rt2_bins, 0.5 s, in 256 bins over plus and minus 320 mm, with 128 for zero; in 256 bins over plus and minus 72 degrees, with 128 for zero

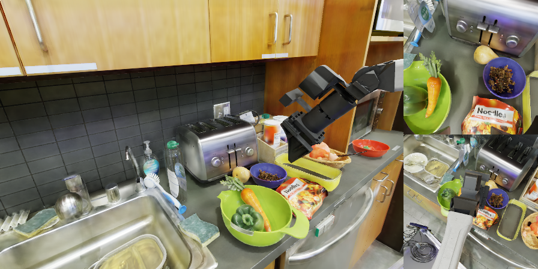R 371 122 201, 63 16 -76, 26 -96 1, 58. Camera 79 613 469, 80 -49 -34, -54 -84 -7

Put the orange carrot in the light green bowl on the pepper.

0 128 128 128 128 128 128 51
